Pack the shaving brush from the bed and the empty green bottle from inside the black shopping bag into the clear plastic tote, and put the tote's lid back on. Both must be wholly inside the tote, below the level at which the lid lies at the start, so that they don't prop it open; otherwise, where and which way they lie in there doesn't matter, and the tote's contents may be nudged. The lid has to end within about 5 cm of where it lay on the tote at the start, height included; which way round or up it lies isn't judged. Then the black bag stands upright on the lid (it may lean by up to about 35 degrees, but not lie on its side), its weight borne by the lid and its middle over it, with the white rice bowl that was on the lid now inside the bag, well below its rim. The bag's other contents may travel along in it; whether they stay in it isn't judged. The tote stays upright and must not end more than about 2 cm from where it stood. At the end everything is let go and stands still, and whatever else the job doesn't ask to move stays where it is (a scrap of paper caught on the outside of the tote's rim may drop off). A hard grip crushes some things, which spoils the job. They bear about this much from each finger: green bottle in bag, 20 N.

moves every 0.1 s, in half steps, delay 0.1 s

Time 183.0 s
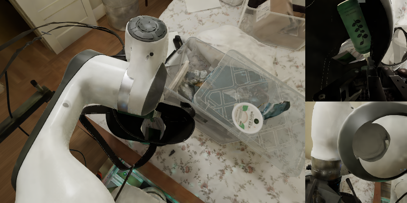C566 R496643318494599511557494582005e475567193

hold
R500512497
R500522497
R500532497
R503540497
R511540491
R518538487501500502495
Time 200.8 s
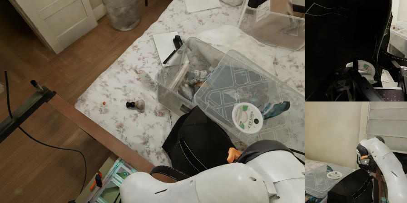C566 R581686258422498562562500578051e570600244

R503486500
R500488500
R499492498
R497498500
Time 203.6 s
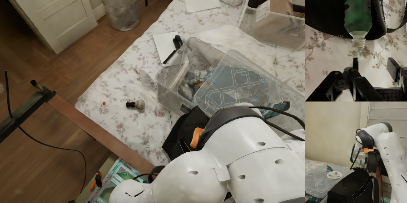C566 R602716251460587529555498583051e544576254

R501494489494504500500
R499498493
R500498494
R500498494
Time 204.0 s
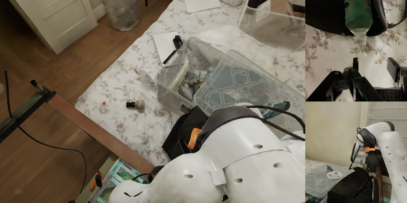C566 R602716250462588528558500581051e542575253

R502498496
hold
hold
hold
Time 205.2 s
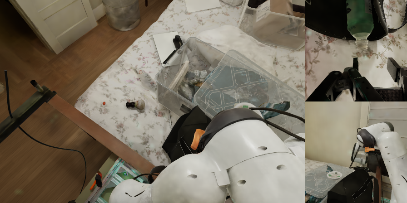C566 R600715250455584531558501582051e546577252

R493582498543492564500
R491590508545492564500
R489590518547492563500
R486586523547494560500
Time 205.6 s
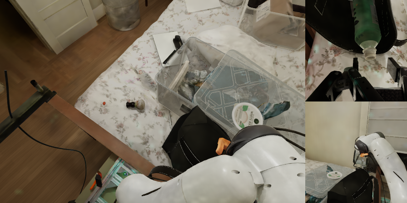C566 R597720248434564540555504583051e562591250

R494568524538496541500
R503548519528498523500
R509528519521500511500
R511510522515500505500
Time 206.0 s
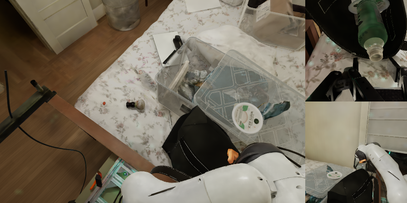C566 R594729249421541546552505585051e575612244

R510504523515502502500
R506504519514504504500
R501510513511504504500
R498514504508502503500
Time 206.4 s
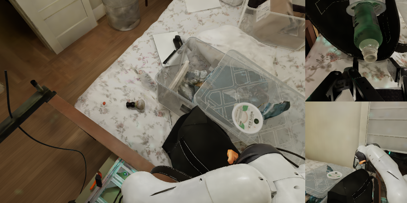C566 R596729251420538547551503586051e576615244

R497512500
R498506501
hold
R503496503
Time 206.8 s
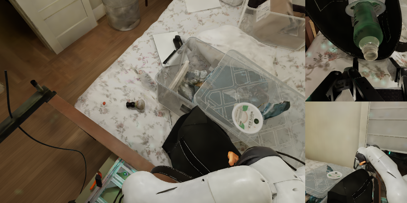C566 R595731251420535549552500585051e577618243

R501494502
R500494500
R497496500
R497496500
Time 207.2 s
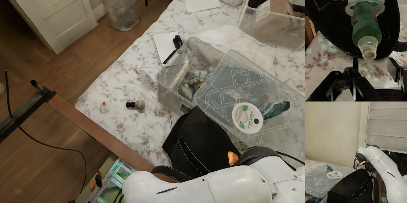C566 R596731251420535549552500586051e577618243

R497496500
R497496500
R497496500
R491498502493504492500
R487502503488508484500
R483506507482512476500
R478506511479514470500
R471506515483514475500
R464504516487512479500
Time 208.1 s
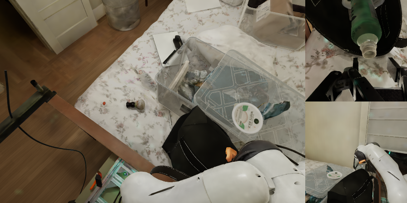C566 R595732252425545548555501584051e574611246

R461508516492510485500
R462510515494508490500
R464512513496506493500
R467514513496504493500
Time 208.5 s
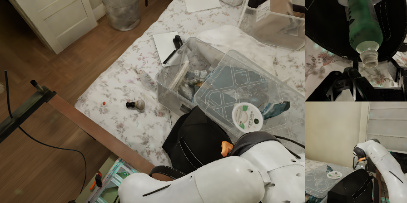C566 R590732255429550549558502582051e570604250

R478512508498502491500
R487510503499502493500
R496508501499502493500
R499506498501502492500
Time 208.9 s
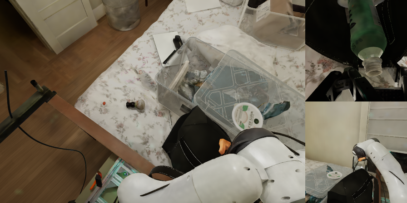C566 R587733257429551549558503582051e569603251

R500506497501502492500
R500506497501502492500
R499504498500502494500
hold
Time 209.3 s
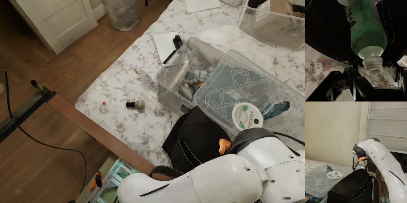C566 R587734257430552549558501581051e568602251

hold
hold
hold
hold
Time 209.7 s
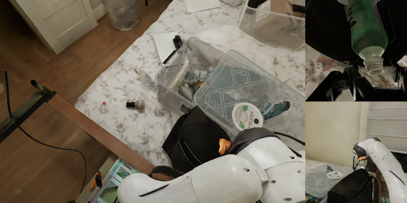C566 R586734256431553550559500581051e568601251

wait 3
R501506502
R500508503
R500508503
R500508500
R500506497
R500506497
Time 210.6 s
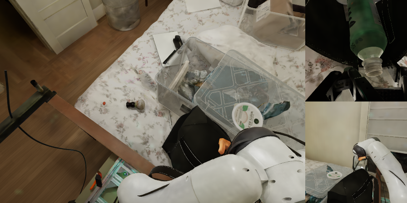C566 R586734257431553550559500581051e568601251

R500506497
R500506497
R500506497
R500506497
R500506497
R502504499
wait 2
R504500499
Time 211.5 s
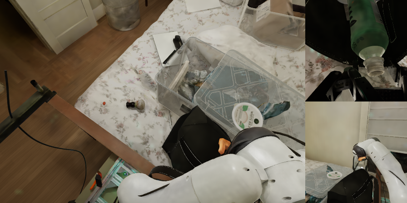C566 R586735257431553550559501581051e568601252

R504500499
R506498498
R506498498
R506498498
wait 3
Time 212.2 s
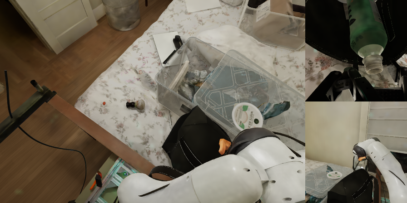C566 R587735257432553550559500581051e568602251

hold
hold
R497500500500498500482
R498498501500498500482
R498498501500498500486
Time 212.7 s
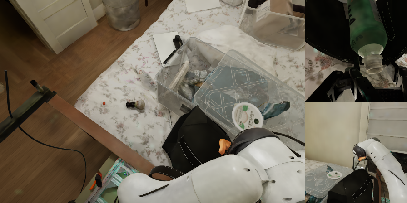C566 R587735257432553550559500581047e568602251

R498498501500498500495
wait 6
R496498498
R506496489
R517492480499500498500
R530488471496500495500
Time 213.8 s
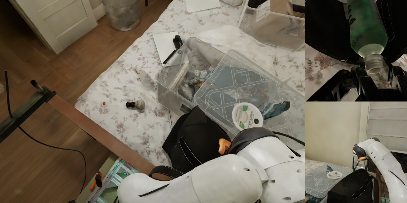C566 R587735257431554549558500581032e568602251

R541484464495502494500
R547478459491502489500
R548472458490502485500
R547462459483502478500
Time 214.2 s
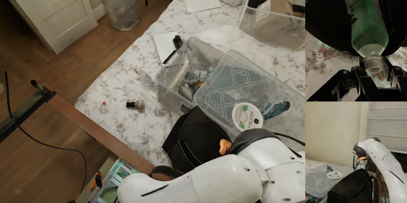C566 R592734253433557547558500582032e568601251

R546452462478502469500
R534440472473502460500
R520428483472502456500
R502418493470504454500
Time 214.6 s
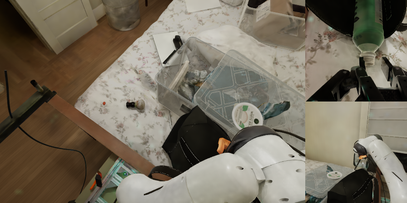C566 R600730247440568542556499583032e565596251

R489410499472506456500
R480406502477508462500
R476404503484510469500
R476406500487510476500
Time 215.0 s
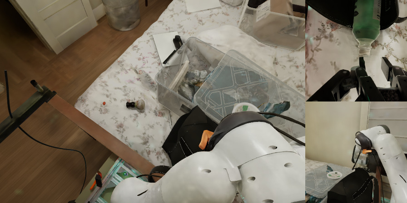C566 R604720245456586528554500584032e550580253

R479410500491510481500
R483414499494508484500
R487418501497508487500
R492424499498508489500
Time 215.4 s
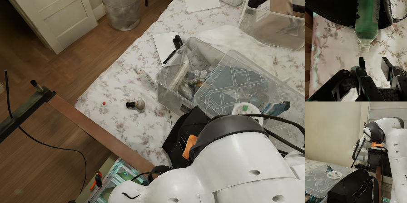C566 R604706244466592520554502584032e535568244

R494430500498508489500
R496442498498508489500
R497452500499508490500
R493470504502508493500
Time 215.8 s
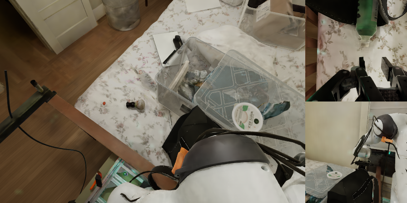C566 R605696242470594516555503584032e528563236

R490484506503506495500
R487494506503506497500
R487500506503506497500
R488502505503506497500
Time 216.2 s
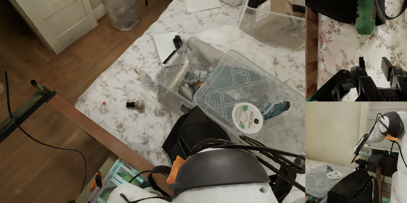C566 R606693242472595517555502583032e525561231

R488502505503506497500
R490500504
R493496504
R497496503
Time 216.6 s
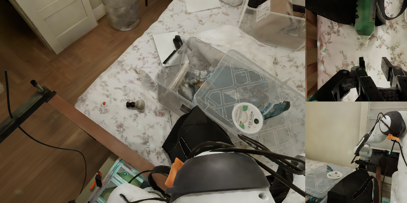C566 R604694242473595518557501582032e524561230

hold
hold
hold
hold
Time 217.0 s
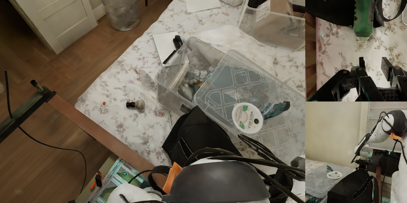C566 R604693243474595520558499582032e523560228

hold
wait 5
R497526503500500503514
R490546506503500503514
R483576515507500508511
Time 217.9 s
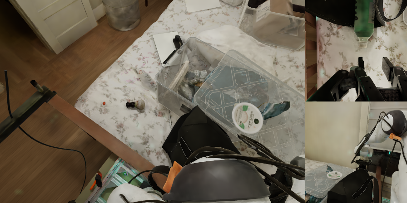C566 R604693243474595519558500582035e524560228

R477598520512500511500
R480614517516500518500
R485622510517500522500
R495616504522500534500
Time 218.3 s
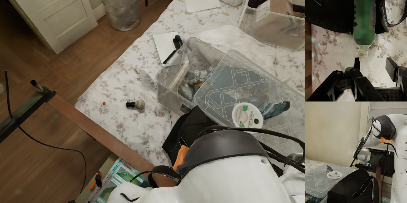C566 R600703246469592523559499581046e530563238

R507604505531500545500
R520590504538500549500
R530582503543502552500
R532578504546502553500
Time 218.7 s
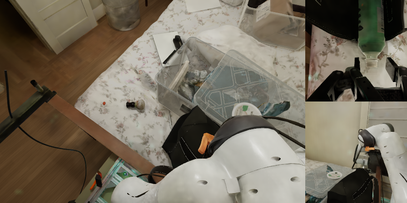C566 R596719245451580534560503580046e550579249

R535574504549502553500
R534568505549502550500
R534564505549502547500
R532546509539502532500
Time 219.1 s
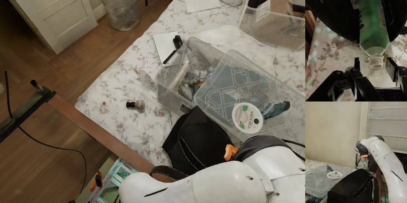C566 R598729243433558547561505579046e569600245

R529528515527502519500
R526510517519500507500
R524494524515500502500
R522486526516502500500
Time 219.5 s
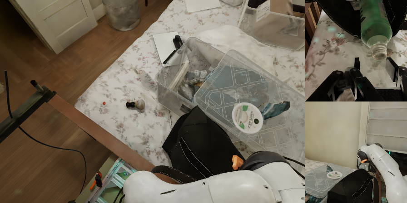C566 R599735241428546551560506580046e577614239

R517488522514504501500
R510494515511504501500
R505500506508504501500
R501504502506502500500
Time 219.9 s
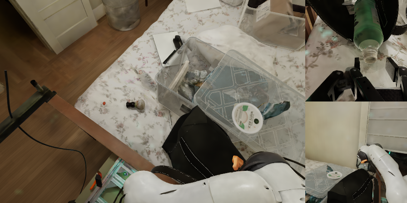C566 R601733244428544554560502580046e577615239

R500504500
hold
hold
hold
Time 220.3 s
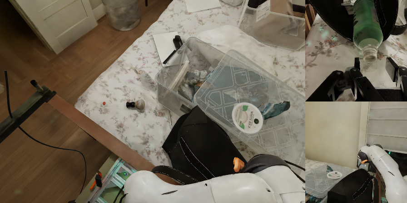C566 R601734244428542555561500579046e578616237

hold
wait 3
R488504505
R481508511
R472514517
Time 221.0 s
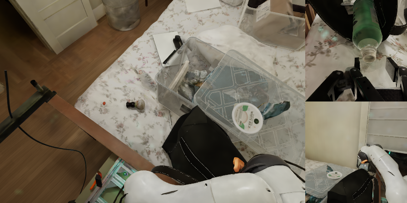C566 R602734245428542555561500579046e578616238

R466518522
R462522523
R463526522
R465528520
